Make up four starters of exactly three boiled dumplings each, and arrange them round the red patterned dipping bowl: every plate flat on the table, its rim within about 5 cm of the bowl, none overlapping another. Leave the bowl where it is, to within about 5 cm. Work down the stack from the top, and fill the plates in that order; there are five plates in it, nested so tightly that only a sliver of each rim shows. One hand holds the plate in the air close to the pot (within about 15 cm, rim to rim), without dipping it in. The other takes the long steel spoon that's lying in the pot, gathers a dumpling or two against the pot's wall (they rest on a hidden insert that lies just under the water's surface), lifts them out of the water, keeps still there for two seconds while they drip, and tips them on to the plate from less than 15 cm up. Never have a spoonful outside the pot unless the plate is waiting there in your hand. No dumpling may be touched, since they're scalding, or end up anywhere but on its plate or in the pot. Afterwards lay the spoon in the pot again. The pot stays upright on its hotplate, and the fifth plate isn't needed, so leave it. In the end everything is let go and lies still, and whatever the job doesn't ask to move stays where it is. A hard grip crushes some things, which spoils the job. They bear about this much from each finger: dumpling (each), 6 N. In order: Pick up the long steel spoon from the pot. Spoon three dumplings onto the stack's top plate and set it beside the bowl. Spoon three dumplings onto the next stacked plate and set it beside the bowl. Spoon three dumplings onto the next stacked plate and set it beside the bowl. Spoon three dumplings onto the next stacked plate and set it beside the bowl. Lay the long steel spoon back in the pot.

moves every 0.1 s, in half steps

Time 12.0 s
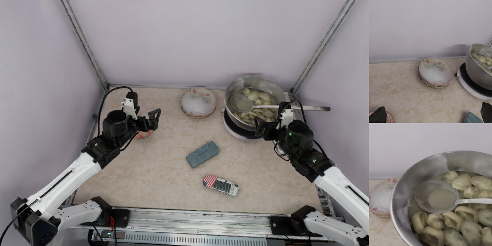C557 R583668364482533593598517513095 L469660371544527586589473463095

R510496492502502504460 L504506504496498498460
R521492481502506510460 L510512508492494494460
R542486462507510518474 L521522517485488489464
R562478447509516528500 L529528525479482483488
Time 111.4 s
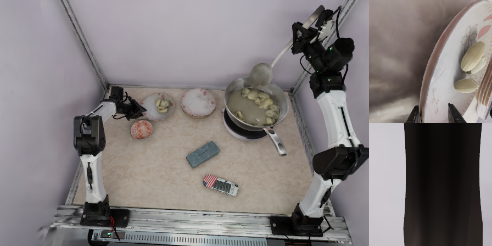C557 R602607423463476590591508540008 L445733420560572535562431537027

L492502492494496504500
L490494490494498502500
L487486489
L483474487
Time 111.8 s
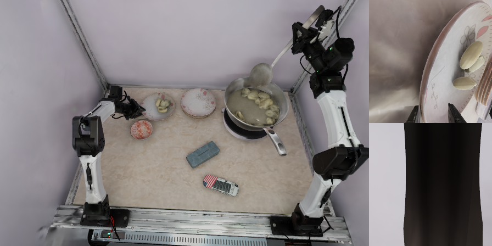C557 R602607423463476590591508540008 L444730419559573535562432538027

L481466487
L481450485
L483440485
L497430482496500500500
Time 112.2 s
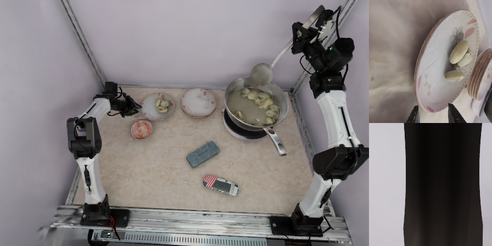C557 R602607423463476590591508540008 L441721419558573537562432539027

L509424482
L539436476492494500500
L563452473490486502500
L573474473486484503500
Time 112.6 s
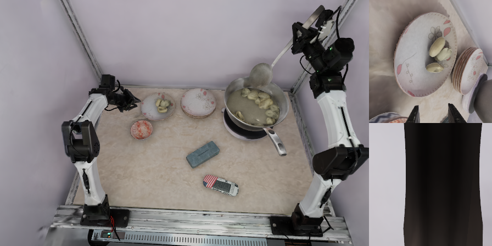C557 R602607423463476590591508540008 L444707417556572540561431538027

L587494470484480503500
L585512474484476503500
L581526476482472503500
L585526482486470503500
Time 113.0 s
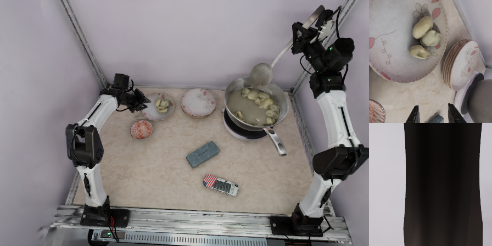C557 R602607423463476590591508540008 L458704412552575540559434546027

L588524488490468502500
L586524488492466504500
L586524490492466504500
L584526492492466504500
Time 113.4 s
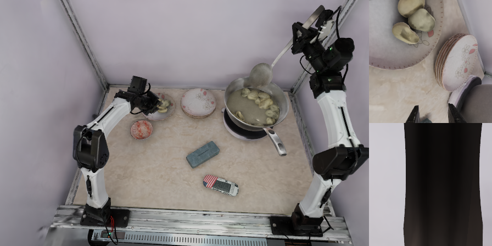C557 R602607423463476590591508540008 L473704409546577543555436554027

L584526492492466504500
L554524502494472504500
L558522505496472504500
L562532505494470504500
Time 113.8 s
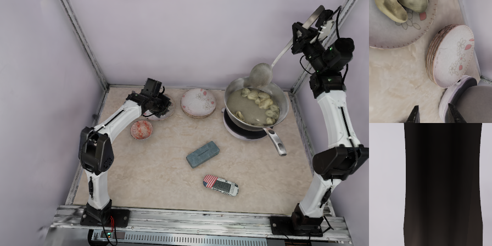C557 R602607423463476590591508540008 L484701406542577548549436559027

L576542501492468506500
L564554497488476507500
L560564493486476509500
L542566496484476511500
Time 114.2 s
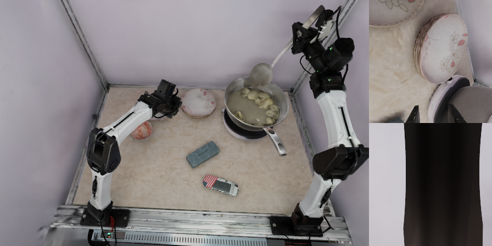C557 R602607423463476590591508540008 L496699404539577551544436563027

L538560500486474511500
L538560496488478511500
L538562490488482511500
L528564493489486513500
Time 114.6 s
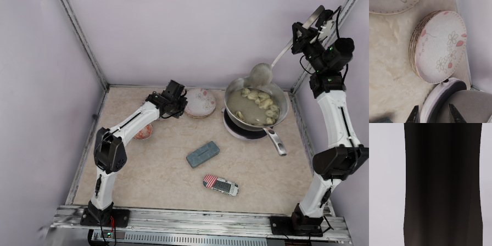C557 R602607423463476590591508540008 L501699404535577553539437567027

L520564497489486513500
L514564499489488513500
L516562497489488513500
L520562495488490511500
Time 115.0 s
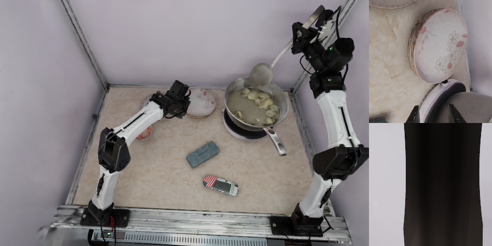C557 R602607423463476590591508540008 L504699404532578554536437569027

L522562495488490511500
L516564495491492512500
L510566498491492512500
L504566498491494512500
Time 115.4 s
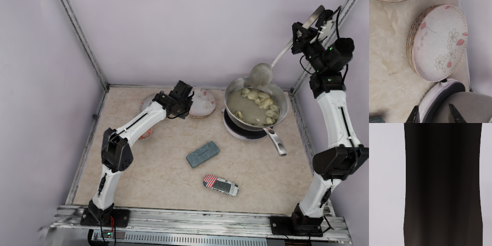C557 R602607423463476590591508540008 L506699403531579554535438570027

L502564500490494510500
L504562500492496510500
L504562502492496510500
L504558500492498510500
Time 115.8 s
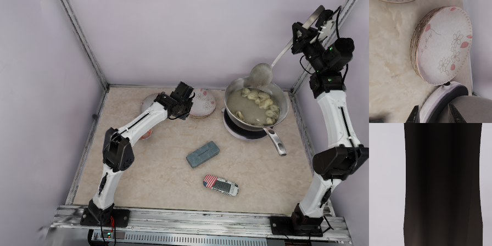C557 R602607423463476590591508540008 L506703403528580553536440572027

L504542498494498508500
L502518498
L500494500
L500486504
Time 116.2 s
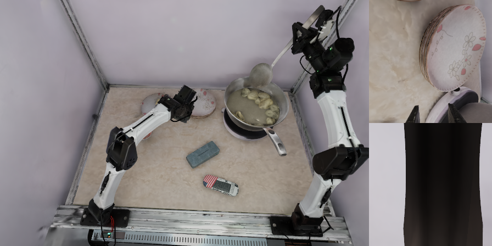C557 R602607423463476590591508540008 L506708403525582551537443574027

L498490502
L498494500
L498496500
L498496498
L498496500
L498496500
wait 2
L500504504500500498518
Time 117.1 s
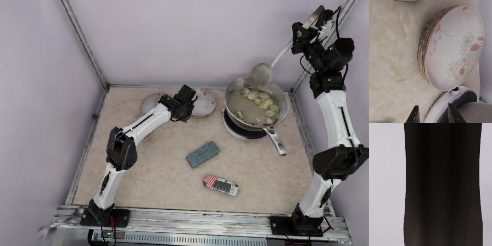C557 R602607423463476590591508540008 L506708403525582551537443573030

L502512508500502498518
L505532516500502498511
L509552524
L512572534
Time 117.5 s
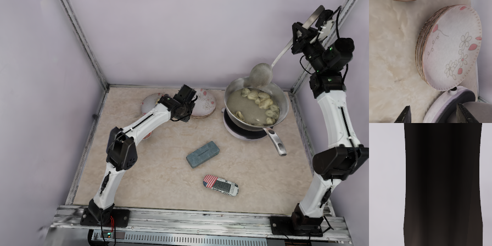C557 R602607423463476590591508540008 L507708404526581552536442573044

L510588538
L507588532
L509576526
L513558523
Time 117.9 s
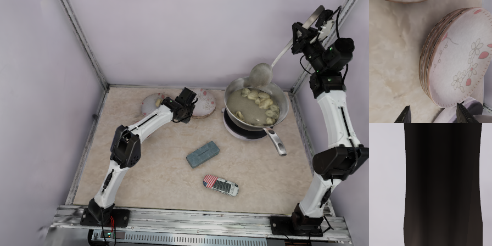C557 R602607423463476590591508540008 L507717408524582552536443574044

L513550521
L511546520
L511540520
L511534520
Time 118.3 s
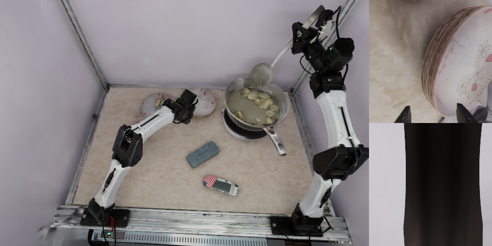C557 R602607423463476590591508540008 L508722409524583551537444574044

L515530521
L515528519
L513526519
L511526518
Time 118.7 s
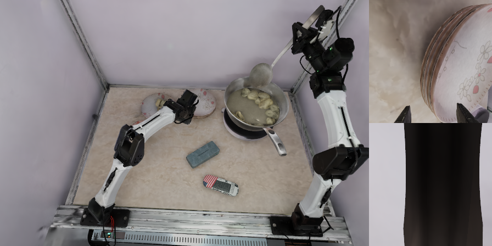C557 R602607423463476590591508540008 L508724411524582551537443574044

L509522516
L509520514
L509518512
L508518510
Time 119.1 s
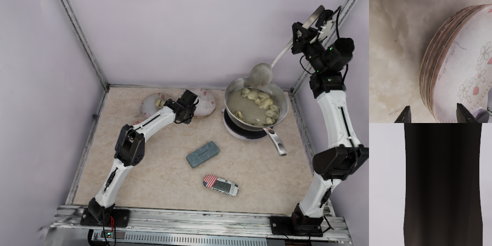C557 R602607423463476590591508540008 L509724411525582551536443574044

L508518510
L506518508
L502512506
L502504504
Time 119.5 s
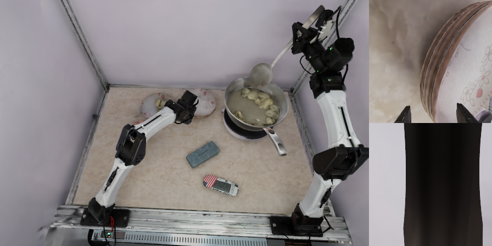C557 R602607423463476590591508540008 L509727412526582551537443573044

L502496502
L502494500
L502496500
hold
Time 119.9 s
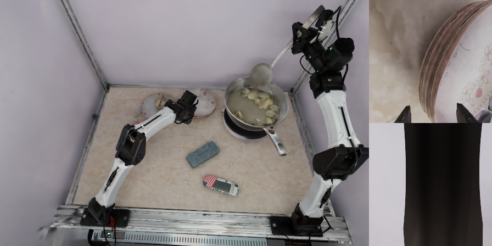C557 R602607423463476590591508540008 L510727413527582551537443573044

L500496498
hold
hold
hold
L500500498500498500460
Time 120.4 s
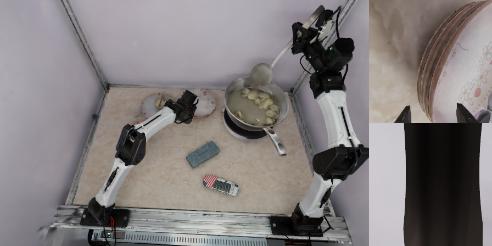C557 R602607423463476590591508540008 L510727413527582551537442573036

L500500498500498500460
L500500498500498500473
hold
L496498502
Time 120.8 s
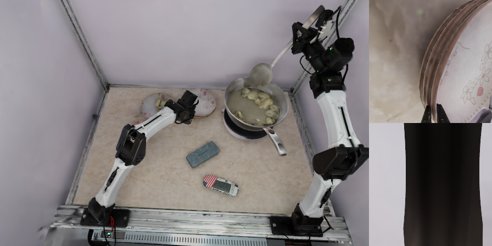C557 R602607423463476590591508540008 L510727412527582550538443573003

L496498502
L498498502
hold
L496498502
L496498502
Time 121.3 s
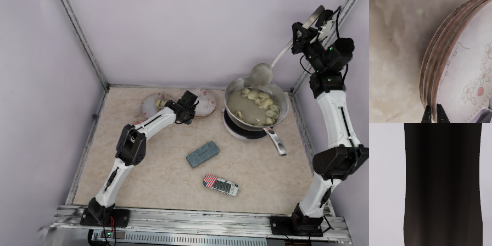C557 R602607423463476590591508540008 L510727412527582551537443573003

L496496502
L494496502
L494496502
L494496502
L494496502
L494496502
L494496502
L494496502
L494496502
L498490506502500500498
L500482510504500498498
L509464520510500494498
L515444531516500489498
L518416539521500485498
L520388547527500481498
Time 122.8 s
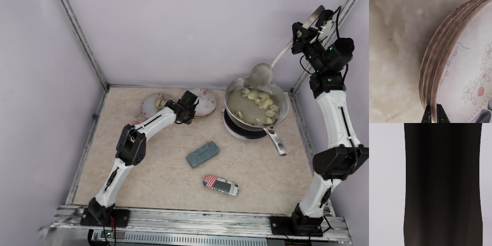C557 R602607423463476590591508540008 L510727412527582551537443573003

L514358547533500476498
L518364545533500476498
L514342539535502474498
L523348531535504474498
